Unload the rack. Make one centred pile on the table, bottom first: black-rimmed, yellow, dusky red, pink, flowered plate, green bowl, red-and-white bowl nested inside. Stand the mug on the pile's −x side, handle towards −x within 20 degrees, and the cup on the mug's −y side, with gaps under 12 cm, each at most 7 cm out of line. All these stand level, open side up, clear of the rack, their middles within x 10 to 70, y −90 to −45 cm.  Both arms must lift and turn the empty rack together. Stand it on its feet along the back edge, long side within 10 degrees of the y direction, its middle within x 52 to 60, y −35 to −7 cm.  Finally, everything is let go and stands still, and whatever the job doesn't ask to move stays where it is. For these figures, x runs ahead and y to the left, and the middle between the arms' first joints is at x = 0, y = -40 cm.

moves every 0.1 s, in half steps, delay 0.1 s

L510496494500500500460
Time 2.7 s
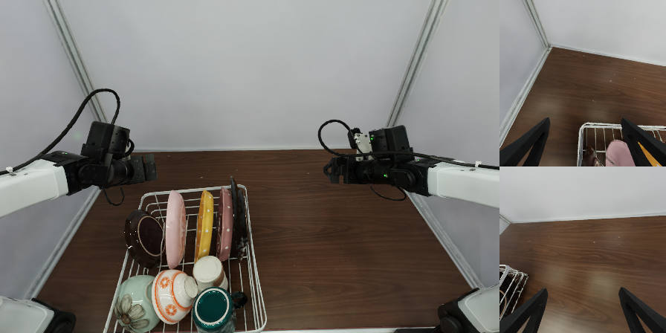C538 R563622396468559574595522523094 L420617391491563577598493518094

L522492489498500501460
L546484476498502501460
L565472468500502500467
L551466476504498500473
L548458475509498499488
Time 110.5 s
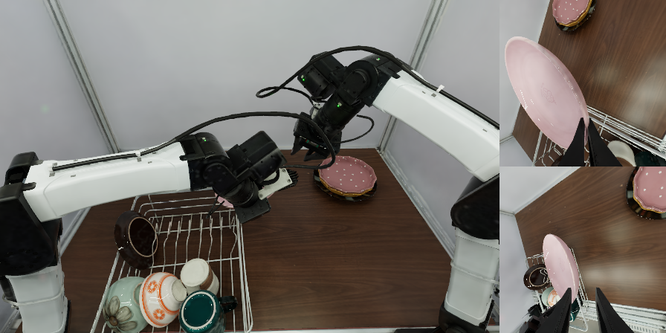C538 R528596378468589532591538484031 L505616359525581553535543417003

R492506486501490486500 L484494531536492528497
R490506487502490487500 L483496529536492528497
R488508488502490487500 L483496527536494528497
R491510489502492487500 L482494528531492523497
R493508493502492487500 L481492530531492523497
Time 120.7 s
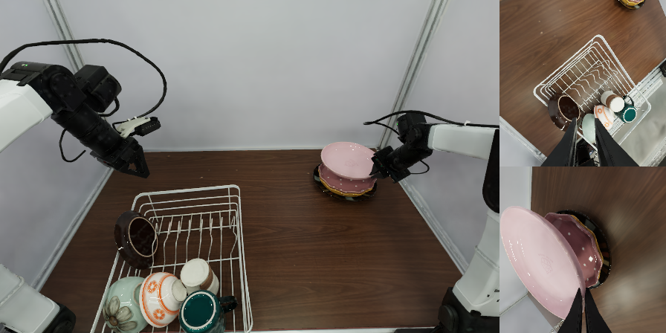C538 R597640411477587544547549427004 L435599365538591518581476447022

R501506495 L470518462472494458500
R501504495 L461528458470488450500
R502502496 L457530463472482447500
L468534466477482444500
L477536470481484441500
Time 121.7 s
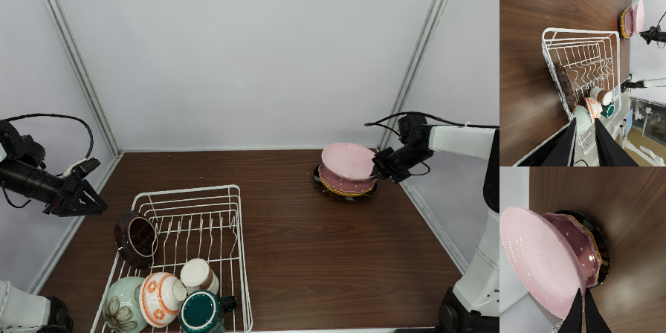C538 R598641410477587544546549426004 L414619353569571515573432490022

L504524502512486458500
L508516505512488462500
L510510505510490466500
L511508507509490469500
L510504508508492471500
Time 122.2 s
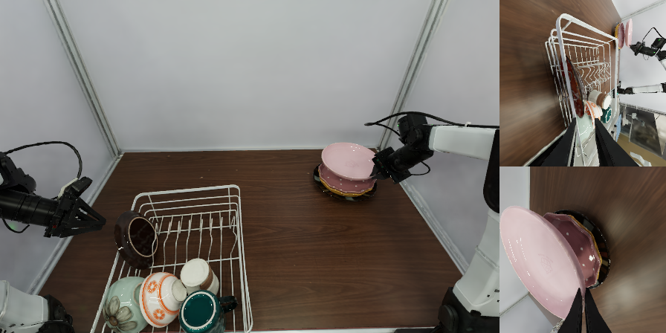C538 R598641410477587544546550427004 L413626351575562522565424495022

L510500508508492474500
L510498508508494474500
L511500507507492473500
L512502504505492474500
L512502504505492474500
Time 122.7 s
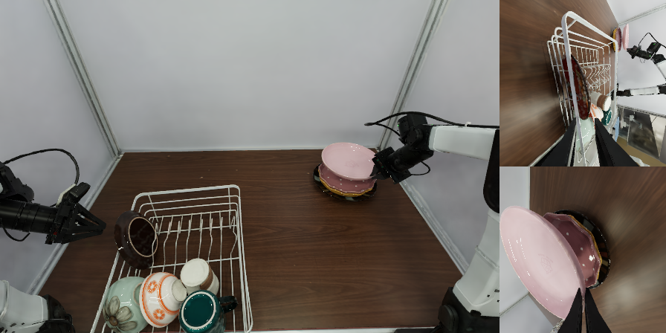C538 R598641410477587544546550427004 L412629350576559525562422496022

L512494509506494475500
L512490512507496477500
L512486512505496478500
L512488512505496478500
L511488510503496477500
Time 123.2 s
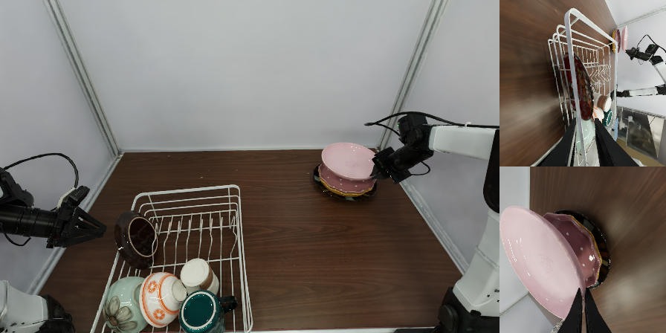C538 R598641410477587544546550427004 L412630349577558526561421496022

L511488510503496477500
L512488509502496480500
L513488506501496483500
L511486503502496487500
L507490500501498490500
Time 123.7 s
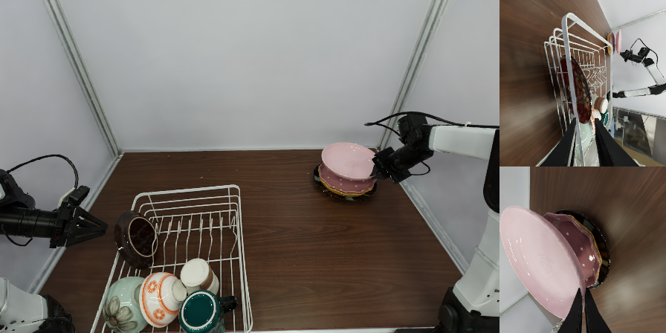C538 R598641410477587544546550427004 L413629351581552528555417495022

L504494500
hold
hold
hold
hold
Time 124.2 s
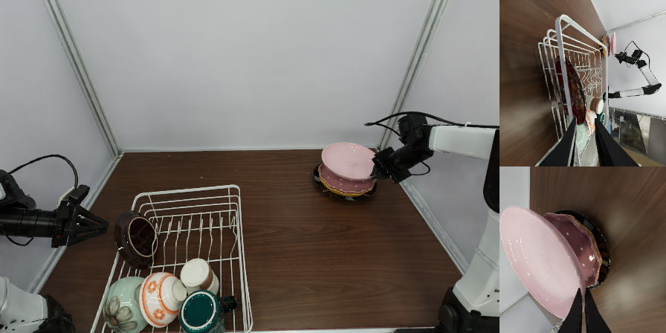C538 R598641410477587544546549426004 L414628351582549529552415496022

R500506500 L503504501
R501512502 L505506501
R499526503498500501497 L515512505
R499536505 L521514511
R501532509500500500497 L517512513
R499536510 L516506514505498504500
R500538512499500498497 L512502516506496506500
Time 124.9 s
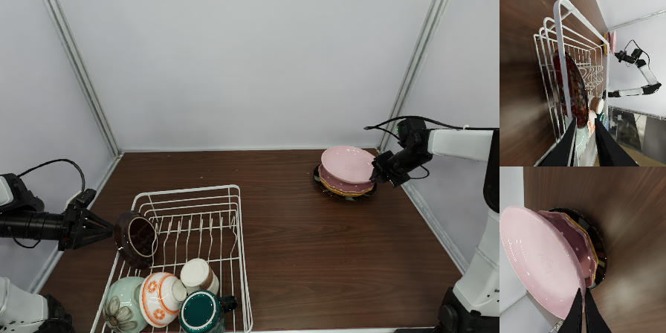C538 R598643409476587543546549426004 L417631351583549527551414498022

R499544510 L514502515506498506500
R499546510 L514502515505498504500
R498544508 L507500515507496503500
R501544509 L506500513507496503500
R500544507 L506498513507498503500
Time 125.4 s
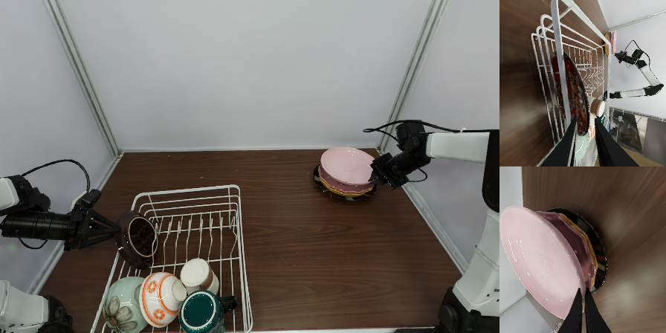C538 R598646410477587544546550427004 L419632351582550527552415499022

R500544507495500499497 L508498514507498503500
R499544505495500499497 L506498513507498503500
R500540507495500499497 L505496511507498503500
R500536504 L502494511507498503500
R500532504 L501494509507500503500
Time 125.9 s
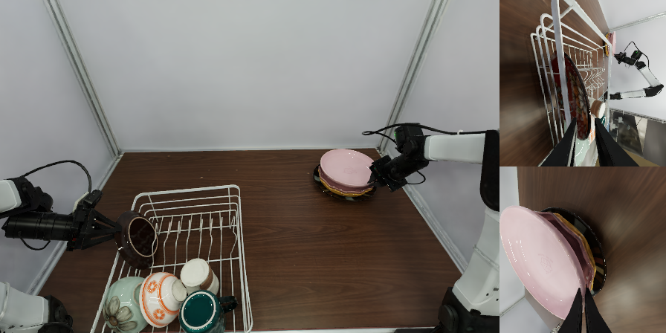C538 R598648410477587544546550427004 L420632352582550527552415499022

R500532504 L501494509507500503500
R498530504 L501494509507500503500
R498530504 L501494509507500503500
R499528503 L500494507507500503500
R502516503 L499496505
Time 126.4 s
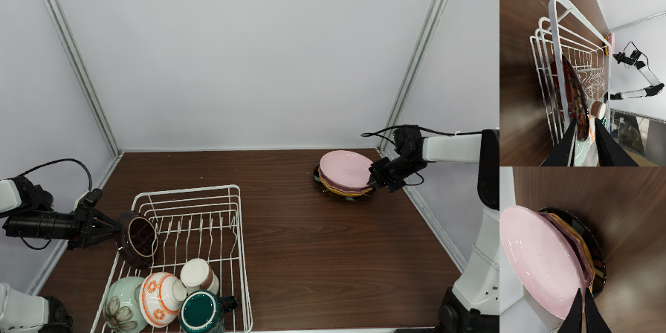C538 R598651410476587542546549426004 L420632352582550528553415497022

R503506501
R502502499
R502502499
R503502498
R504502500
R504502500
hold
R502502499499500498514 L500500500500500500478
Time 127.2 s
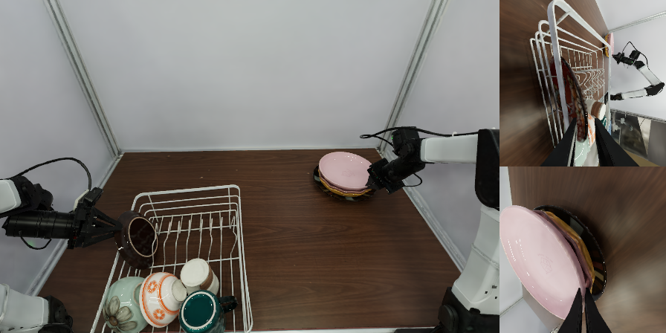C538 R597652411476587543547549426004 L420632352582550529553415497022

R502502499499500498510 L498500501500500500478
R502502499499500498508 L501498502499500503489
L503498501500502507500
L508490502500504516500
L511482503498506524500
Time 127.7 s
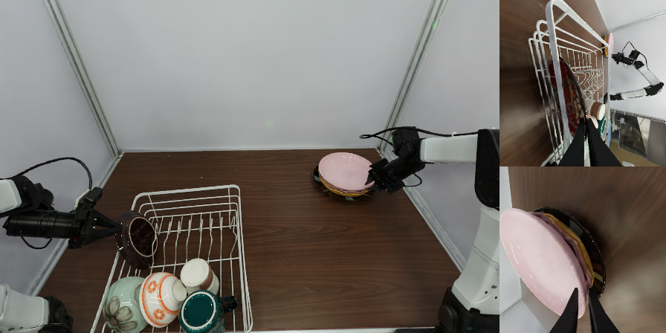C538 R598652411477588543547548426013 L421631353581551528554416496004

L512470504500506531497
L510460505499502533497
R498498497 L508450505497500530497
R500496496 L504446502496496524497
R500488493 L500442500494494518497
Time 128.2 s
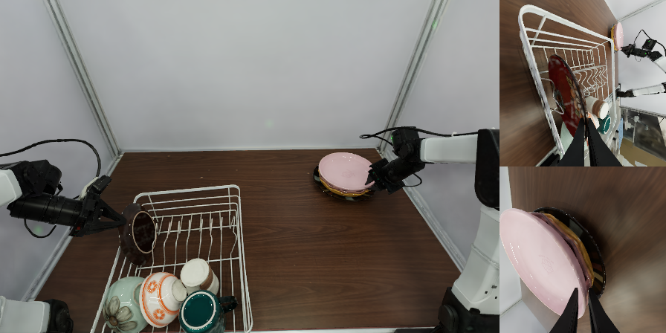C538 R598652411477588543547548426013 L425624353573564524567427490004

R503482489 L496444498493494511497
R504468484 L497440495494496509497
R506456480 L499436494495496508497
R500436477498496501500 L507432496496500509497
R493418476 L512430497497502511497
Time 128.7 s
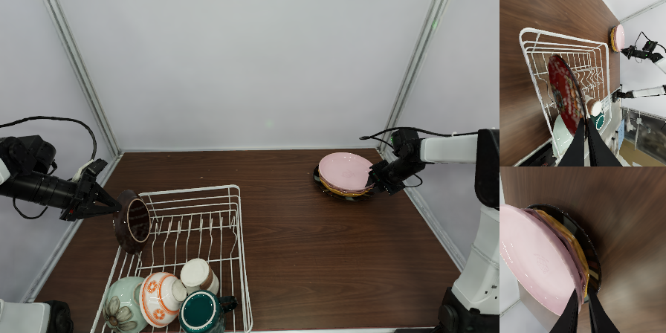C538 R598652408477589539547545424013 L425612354569568525571430492004

R474404473500490500518 L525432506501508521497
R457400472502484499518 L534438517504512526497
R437404473499480498513 L546452526507516531497
R420412469498476497500 L550464535511516533497
R432428469496480498500 L537478534512510530497
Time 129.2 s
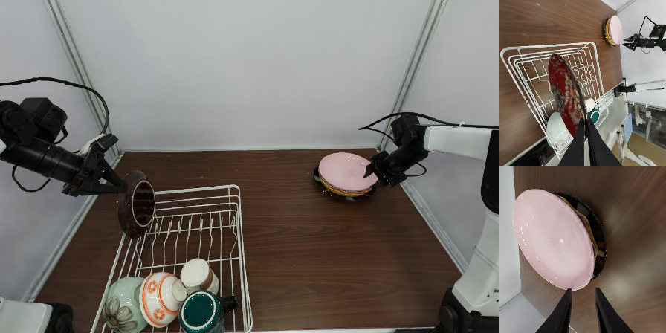C538 R590641406475590535552544426030 L435599355564574519577440477004

R435432470497480495500 L539480537518506529497
R435430470499482494500 L544480541523506530497
R440432475501484495500 L545476543527506528497
R432432473503482493500 L556472550534506526497
R430436470501482495500 L560472552540504527497
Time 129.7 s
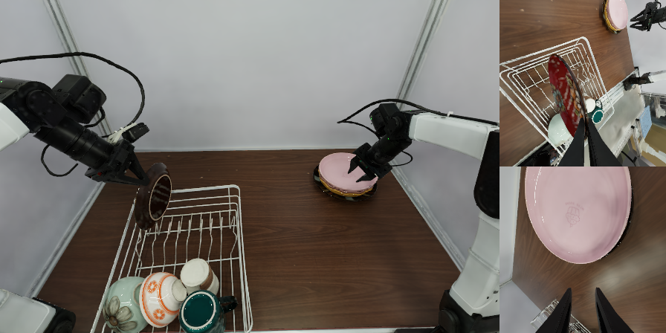C538 R576633403473592530563540433030 L447596356555582516581454463004

R441438473503486493500 L555474551538502524497
R436438471504486495500 L562472551544500522497
R435442470503486493500 L563472553549498522497
R443446472503488493500 L559472551547496520497
R437446470506486494500 L564470548551496518497
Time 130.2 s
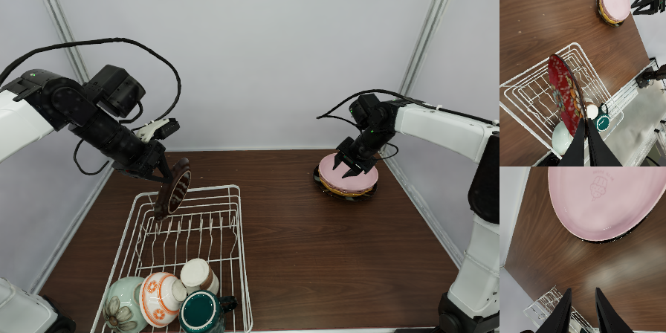C538 R562625399473592529572539442030 L461595355544587522580473447003

R436452469503486493500 L562472551554494516497
R446460469503488493500 L555474551553492514497
R440456466503488493500 L556476550555492513497
R439460465505488492500 L555478551558490514497
R447464467503490493500 L547478551554490512497
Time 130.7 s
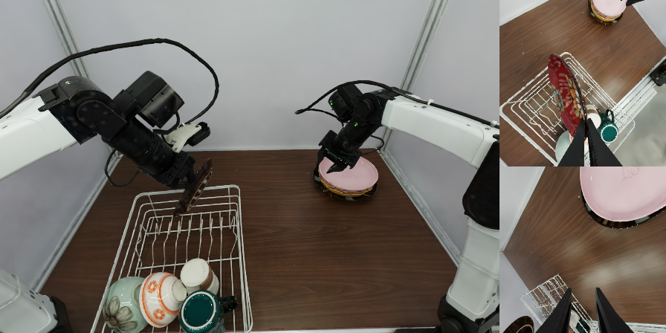C538 R548618394473592530579539452030 L472596354536586535577493437003

R441464465506488494500 L545484547557490512497
R442462463506488494500 L540492546558490514497
R450464467506490494500 L531496547555488513497
R444462462509488495500 L530500545556490515497
R444462459509488495500 L527500549559490516497
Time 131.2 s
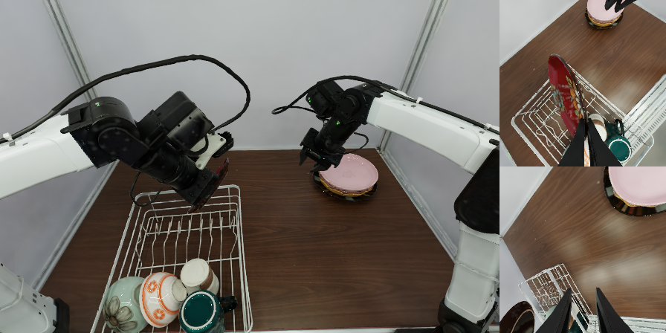C538 R535612388472591531584539463030 L480599352531582549573512433003

R452466464509490495500 L523498549558492514497
R447462460510490497500 L522500548559494516497
R448462457510490497500 L519500547562494516497
R455464462510492497500 L516496549560492515497
R450462456511490498500 L514498546562494516497
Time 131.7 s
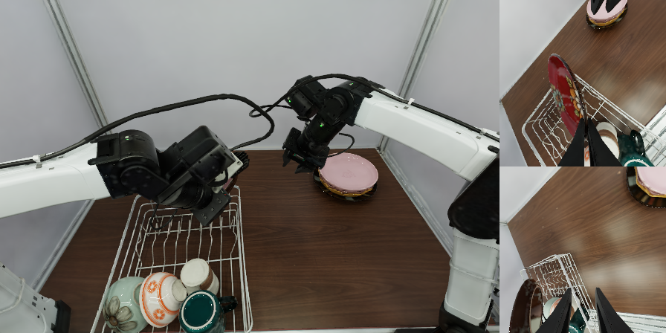C538 R522606380470589533588539474030 L484606352525574562566534433003

R451462455511490498500 L513498548563494515497
R459466459511492498500 L509494549560494515497
R458464458512492500500 L508496547561494512497
R464466461510494501500 L506490548560494510497
R469468465510494501500 L505488546559494509497
